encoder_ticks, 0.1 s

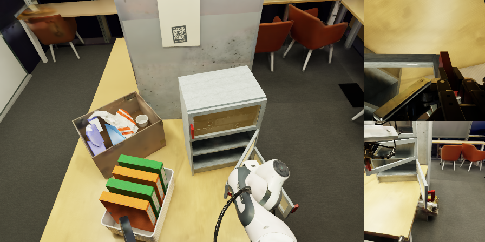R joints -40 -12 39 -133 37 127 -86, 517 79 319, 15 37 -92, -90 44 3, 14. Camera 5 207 1389, 66 10 -74, 7 -99 -7
1598,1911,2492,531,2473,3496,1068,14

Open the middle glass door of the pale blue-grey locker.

1574,1924,2367,548,2419,3383,816,0
